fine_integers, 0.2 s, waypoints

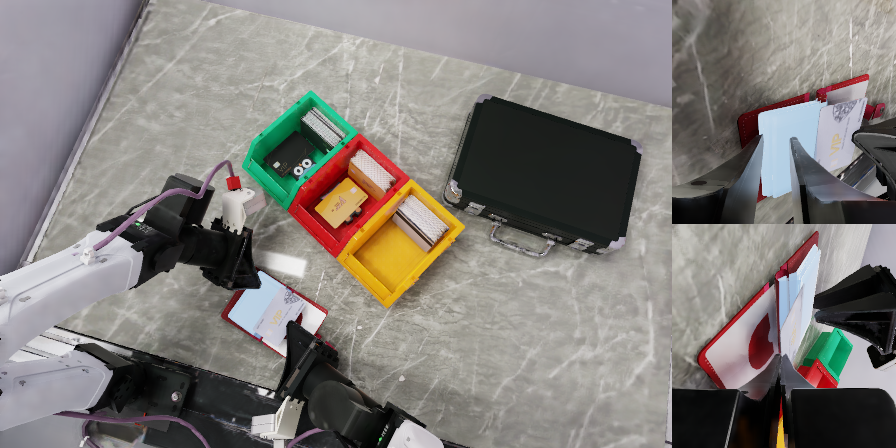R 144 72 32, 27 83 -48, 14 46 87, 1. L 217 165 27, 18 -61 -77, -24 -79 57, 23. Camera 143 -4 766, 26 7 -96, 27 -96 0
14417,7196,3164,3909,25442,14966,127,21681,16479,2651,24721,-2275,3227,2341

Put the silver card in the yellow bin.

13745,5525,4154,3913,25440,15011,0,20990,16511,2071,24731,-2250,2966,2446
